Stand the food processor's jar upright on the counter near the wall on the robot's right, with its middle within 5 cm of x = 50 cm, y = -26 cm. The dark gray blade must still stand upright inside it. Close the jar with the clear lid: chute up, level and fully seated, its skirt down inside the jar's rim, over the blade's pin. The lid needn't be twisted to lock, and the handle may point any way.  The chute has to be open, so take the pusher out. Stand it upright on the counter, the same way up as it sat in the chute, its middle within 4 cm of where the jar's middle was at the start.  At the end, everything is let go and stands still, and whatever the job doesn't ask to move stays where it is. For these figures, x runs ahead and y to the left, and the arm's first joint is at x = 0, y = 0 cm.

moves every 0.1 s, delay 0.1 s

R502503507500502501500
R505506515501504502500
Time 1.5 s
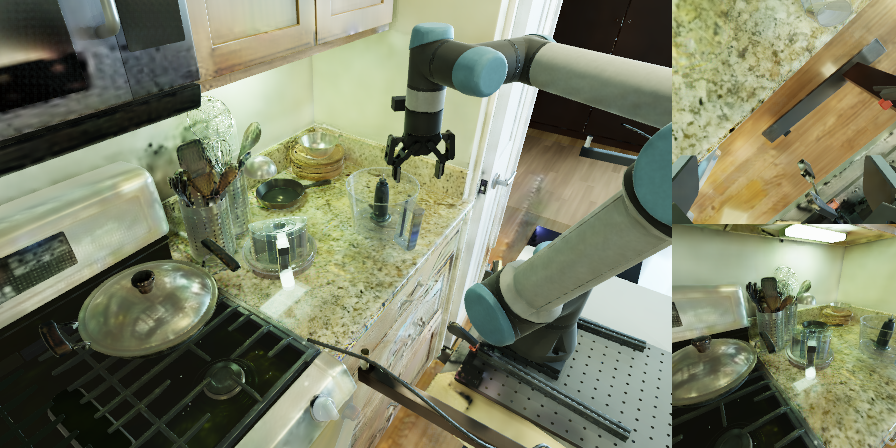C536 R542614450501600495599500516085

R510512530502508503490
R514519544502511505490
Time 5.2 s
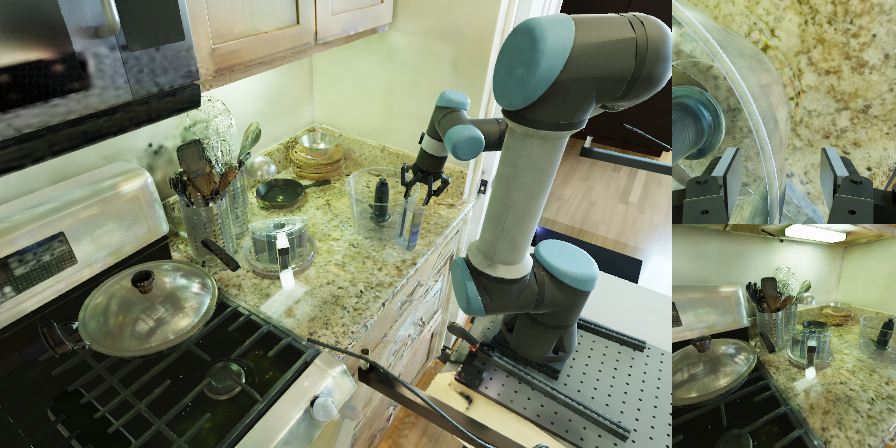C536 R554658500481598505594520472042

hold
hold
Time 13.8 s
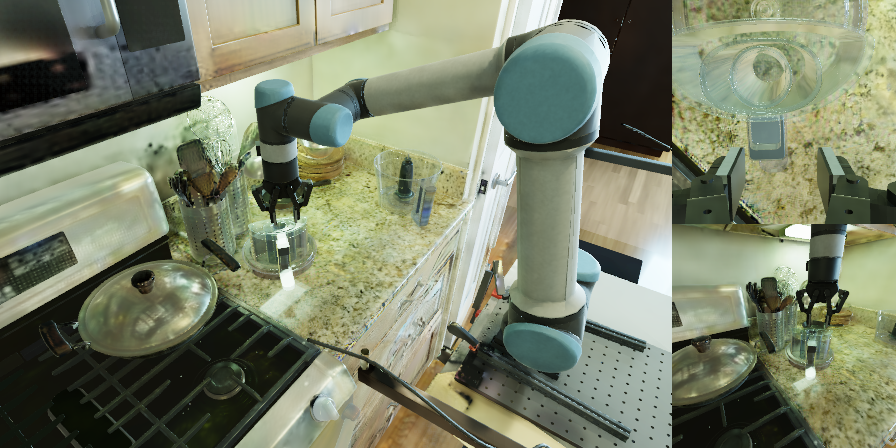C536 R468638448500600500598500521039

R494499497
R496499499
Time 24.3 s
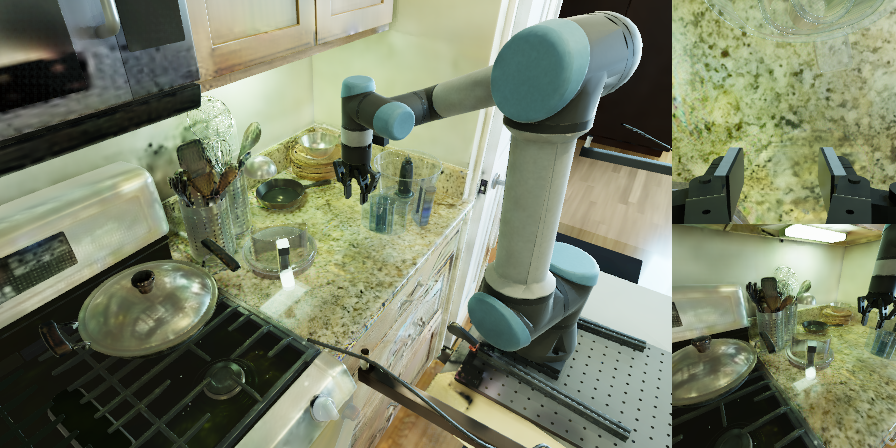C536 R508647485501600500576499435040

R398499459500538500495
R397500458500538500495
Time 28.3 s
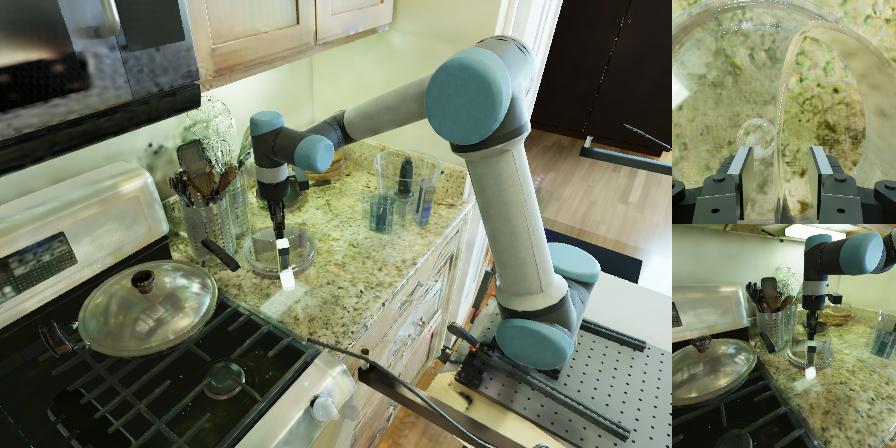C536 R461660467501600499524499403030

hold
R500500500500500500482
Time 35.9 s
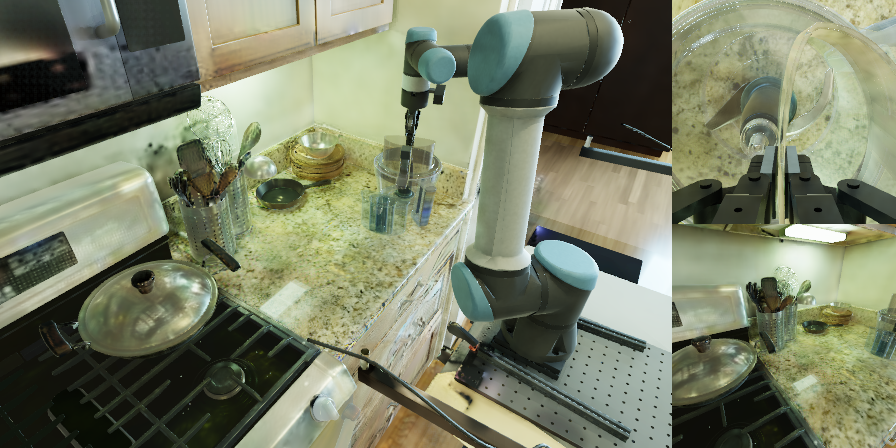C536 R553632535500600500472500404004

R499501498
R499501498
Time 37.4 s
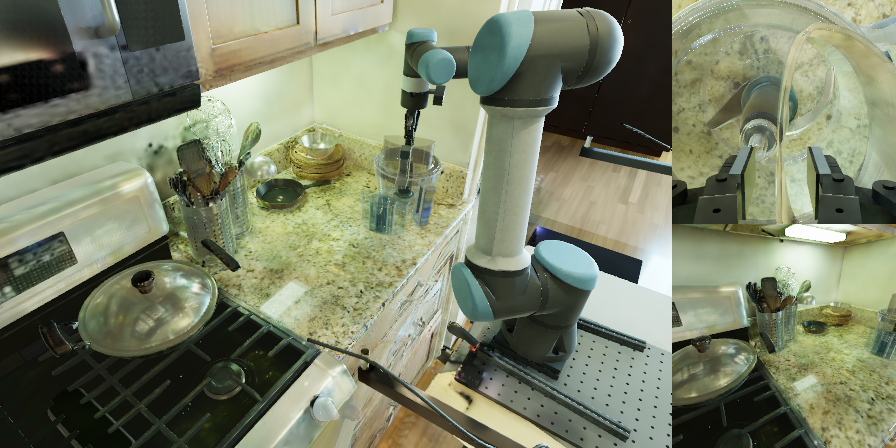C536 R552632535500600500472500404031

R500492499
R500484500
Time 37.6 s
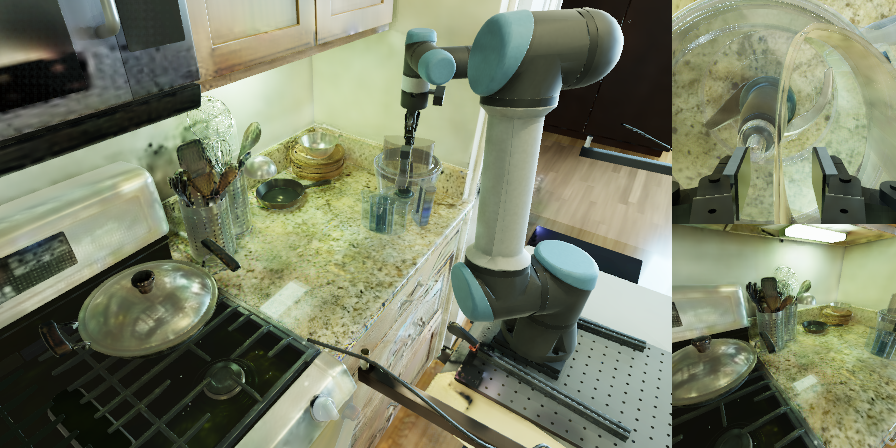C536 R552632534500600499472499404034

R500467500500500500508
R500453501501500500508
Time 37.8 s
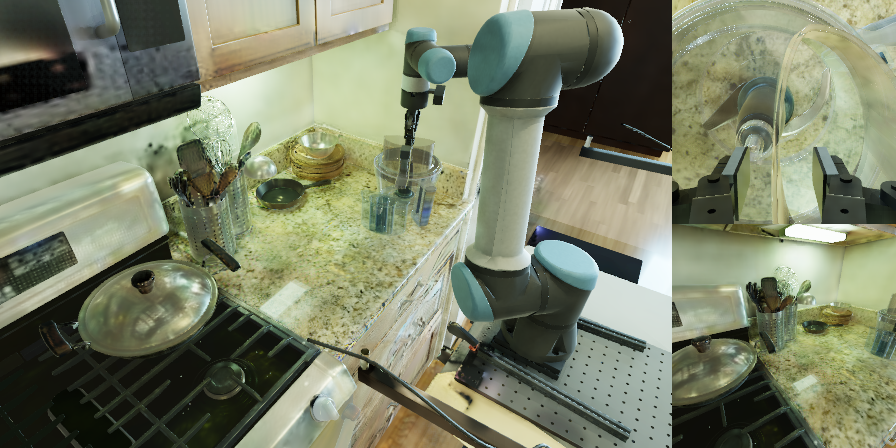C536 R552631534500600499472499404034

R500442501501500500537
R500436501501500500537
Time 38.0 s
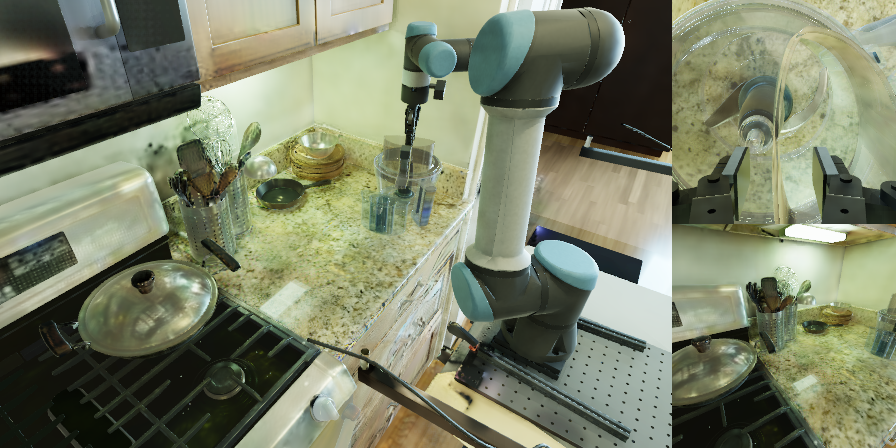C536 R552627534500600499472499404037

R500443501501500500540
R500451501501500500540
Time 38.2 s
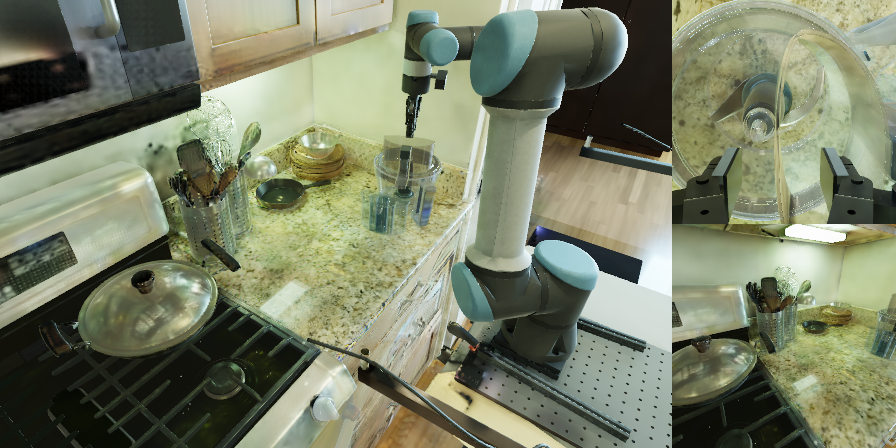C536 R552618534500600499472499404054

R500465501501500500531
R500476501501500500516
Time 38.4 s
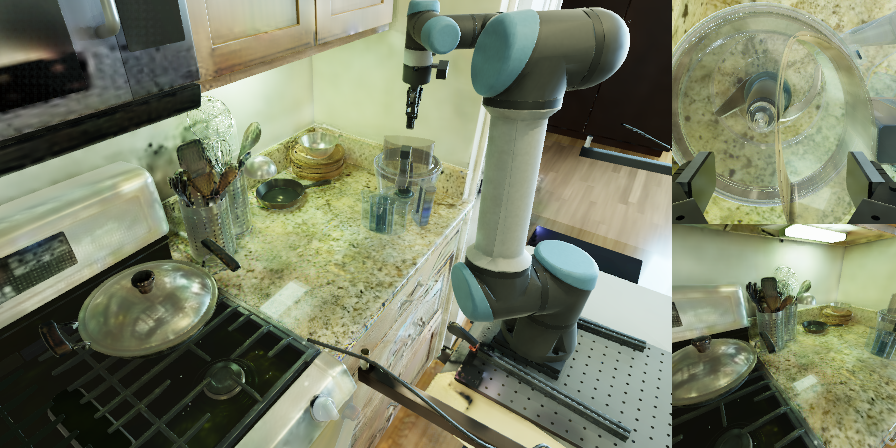C536 R552614534500600498472498404073

R500485500502500500507
R500490500
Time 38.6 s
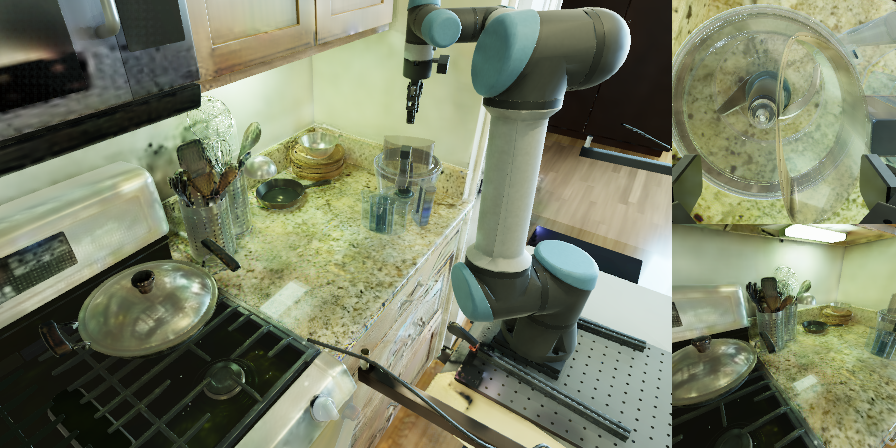C536 R552612534500600498472498404083

R500493500
R500494501
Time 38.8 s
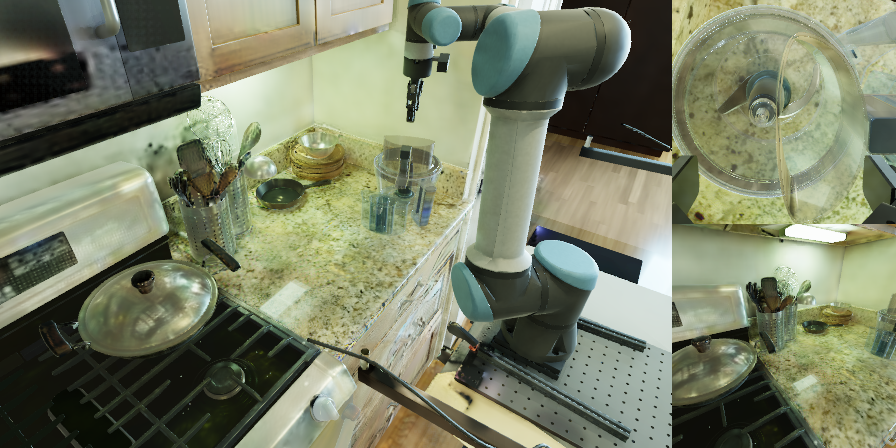C536 R552611534500600499472499404085

R500495501
R500497501
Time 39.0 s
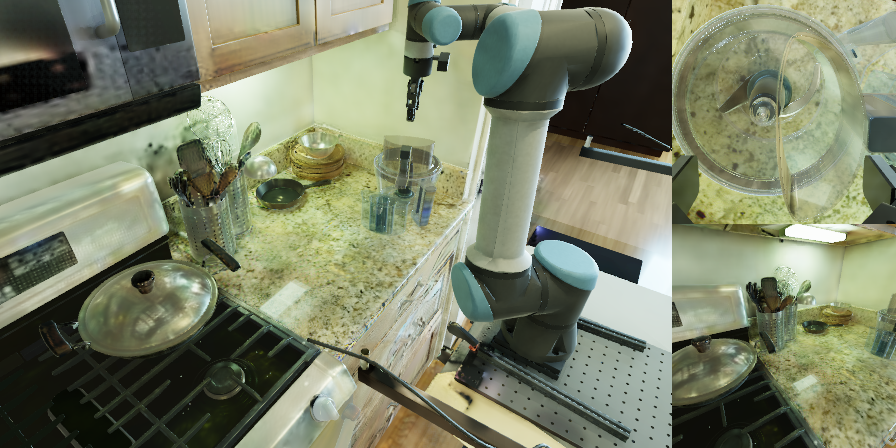C536 R552610534500600499472499404085

R500498501
hold
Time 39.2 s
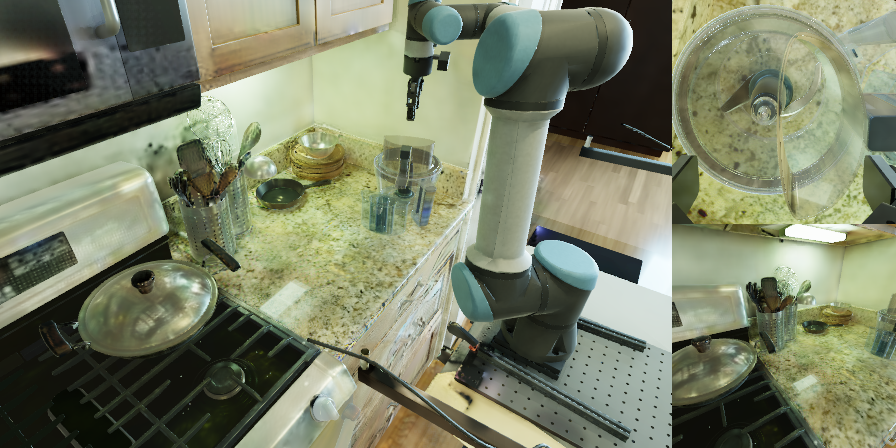C536 R552610534500600500472500404085

hold
hold
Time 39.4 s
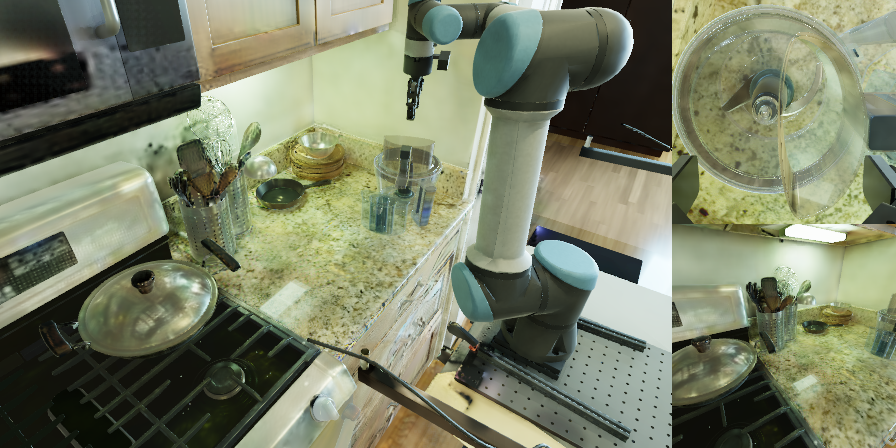C536 R552609535500600500472500404085

hold
hold
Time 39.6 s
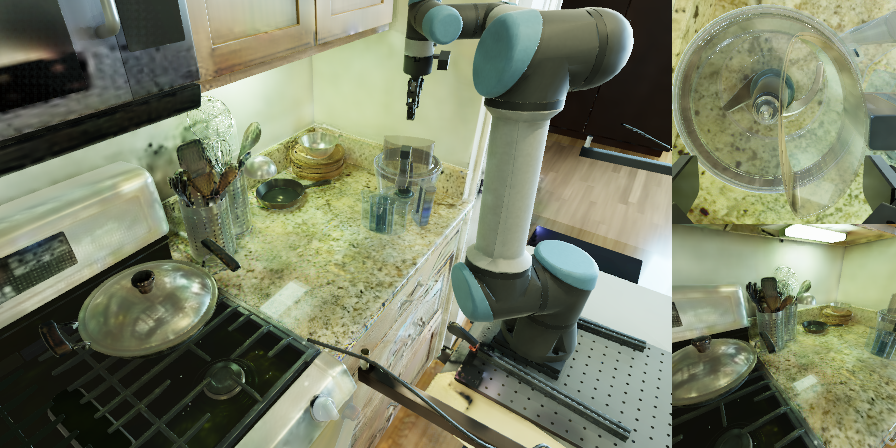C536 R552609535500600500472500404085

hold
hold
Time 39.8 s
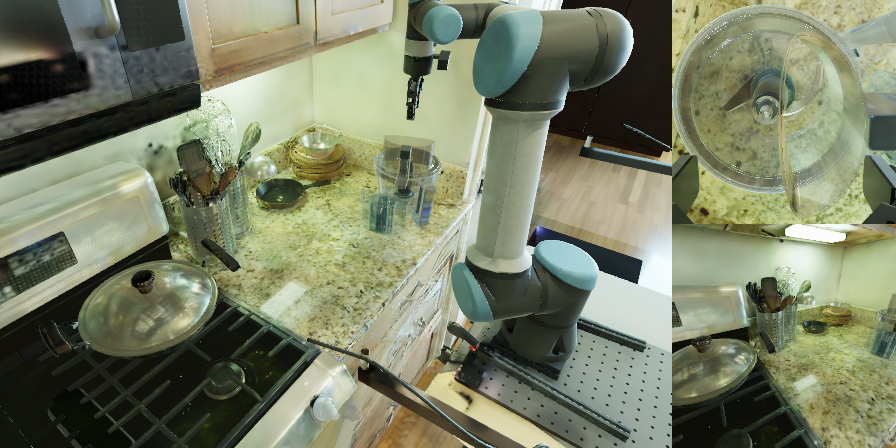C536 R552609535500600500472500404085

hold
hold
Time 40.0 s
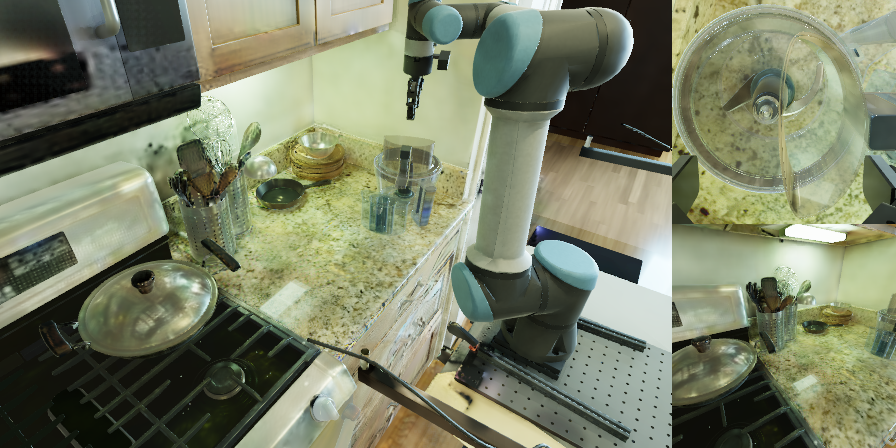C536 R552609535500600500472500404085

hold
hold
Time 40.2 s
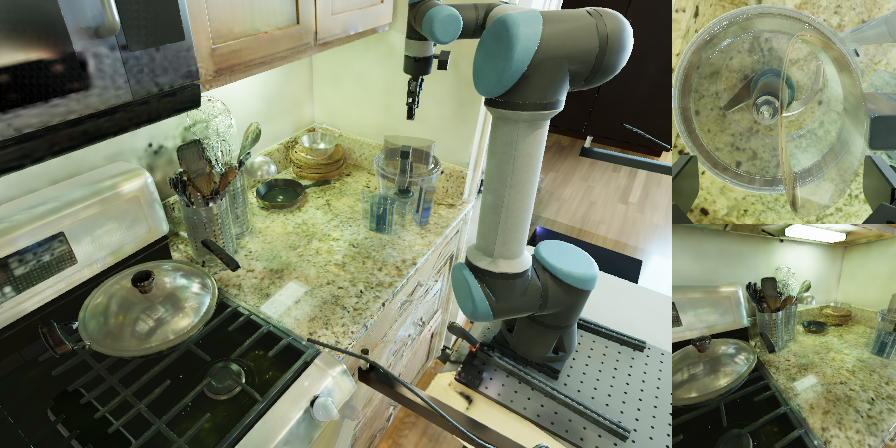C536 R552609535500600500472500404085

hold
hold
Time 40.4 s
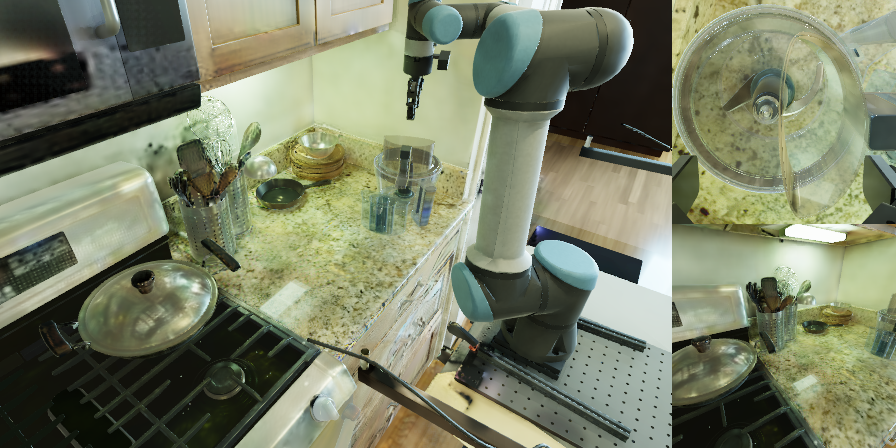C536 R552609535500600500472500404085

done
